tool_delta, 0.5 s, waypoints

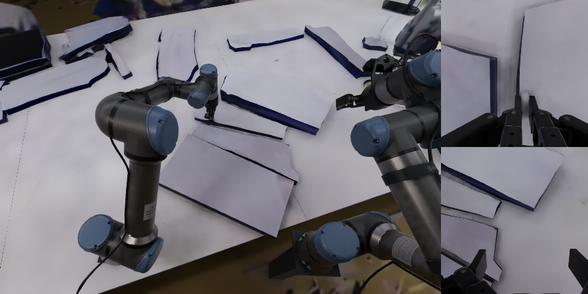R 428 571 526, 0 88 47, 100 2 -2, 88. L -55 943 798, -1 100 0, 30 0 95, 9. Camera 985, -1 84 55, 100 1 0

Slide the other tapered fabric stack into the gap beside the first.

L431493502500500501491
